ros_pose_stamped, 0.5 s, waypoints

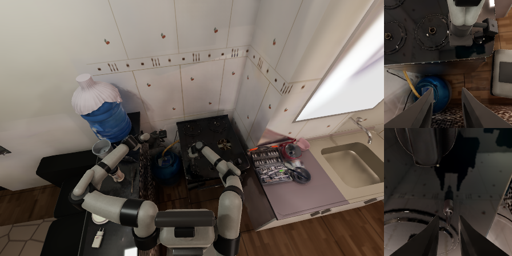R 509 -16 39, 21 1 -98, -16 99 -2, 22. L 476 154 302, 21 -58 -79, -98 -12 -17, 30. Camera -104 -34 1159, 63 1 -77, -2 -100 -3
right_pose: {position: {x: 0.5086, y: -0.0156, z: 0.0391}, orientation: {x: -0.080, y: 0.991, z: -0.002, w: 0.105}}
right_gripper: {position: 0.0216}
left_pose: {position: {x: 0.4760, y: 0.1539, z: 0.3018}, orientation: {x: 0.691, y: -0.647, z: 0.289, w: 0.147}}
left_gripper: {position: 0.0305}

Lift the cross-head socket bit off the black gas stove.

right_pose: {position: {x: 0.5096, y: -0.0161, z: 0.0349}, orientation: {x: -0.079, y: 0.991, z: -0.001, w: 0.106}}
right_gripper: {position: 0.0095}
left_pose: {position: {x: 0.4760, y: 0.1540, z: 0.3018}, orientation: {x: 0.691, y: -0.646, z: 0.289, w: 0.147}}
left_gripper: {position: 0.0320}
